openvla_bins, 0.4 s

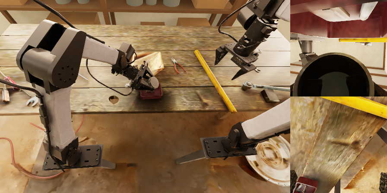R 331 -110 525, -9 55 83, 46 76 -45, 93. L 36 -57 596, 87 45 20, 30 -81 51, 54. Camera 560, 3 -51 -86

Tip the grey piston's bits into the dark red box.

128 128 128 128 128 128 255 127 129 129 127 126 127 36
